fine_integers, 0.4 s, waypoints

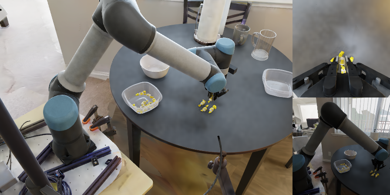R 627 -250 49, 0 0 -100, -1 -100 0, 14. Camera -208 -646 916, 49 50 -71, 71 -70 0
62733,-24964,4931,31400,-229,31,1395

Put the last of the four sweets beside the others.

62827,-25265,2875,31447,36,4,2895
